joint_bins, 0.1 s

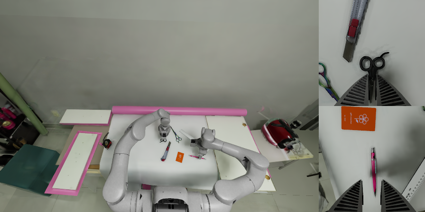R joints 8 -69 -92 -130 -1 -76 78, 402 -289 58, -3 -7 -100, 97 -24 -1, 41. L joints -29 1 132 -51 1 -42 -47, 583 6 35, 12 -1 -99, 4 100 0, 14. Camera -101 58 1227, 66 0 -75, 3 -100 2

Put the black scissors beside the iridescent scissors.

130 129 126 128 127 128 128 89 129 127 128 129 129 128 129 0
